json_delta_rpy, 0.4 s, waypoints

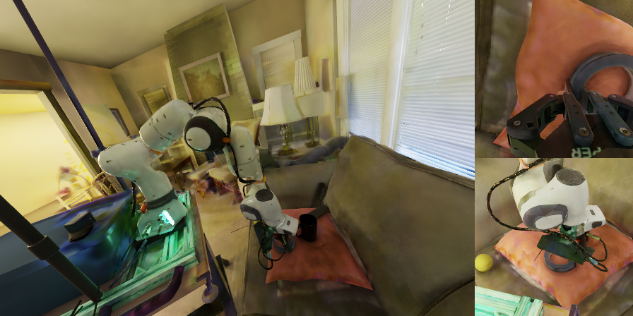R 439 -238 118, 15 -3 -99, 22 98 0, 17. Camera 198 -647 797, 27 90 -34, 90 -36 -25

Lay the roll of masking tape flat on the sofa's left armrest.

{"arm": {"position": {"x": -10.2, "y": 24.1, "z": 109.1}, "rotation": {"roll": 0.4, "pitch": -0.4, "yaw": -0.1}, "grip": 0.00}}
